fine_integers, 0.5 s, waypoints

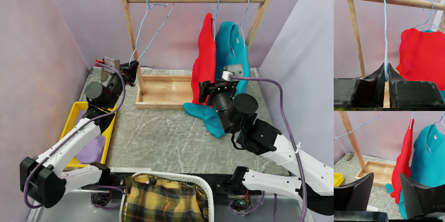R 245 -133 425, 97 23 7, 23 -97 0, 60. L 351 141 415, 84 -40 36, -44 -90 4, 4. Camera -185 -11 884, 56 4 -83, 3 -100 -2
24532,-13307,42529,-20259,-2344,-21638,6047,35051,14062,41452,15447,-3191,22453,353

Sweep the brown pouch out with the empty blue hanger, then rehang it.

24534,-13292,42551,-20242,-2360,-21648,6165,36471,13509,40652,15383,-3201,22509,0
